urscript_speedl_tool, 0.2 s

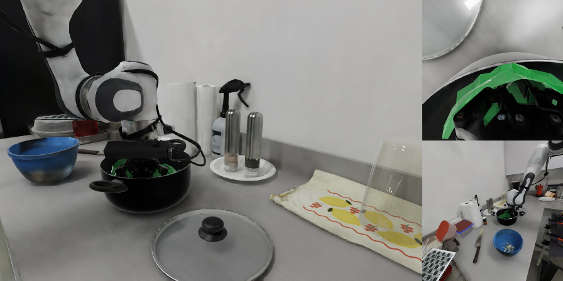R -169 348 610, 1 100 -6, -100 1 -6, 30. Camera 368, 1 29 96, 100 -2 0

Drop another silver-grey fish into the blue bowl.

speedl(in_tool([0.002, -0.002, -0.002, -0.01, -0.01, -0.01]), a=5)
rq_move(255)
